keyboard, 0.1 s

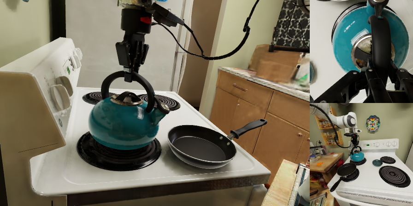R -47 123 549, 1 100 -3, -38 -2 -92, 25. Camera 370, 4 33 94, 99 -13 0

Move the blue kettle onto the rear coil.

> a1 f3 x25
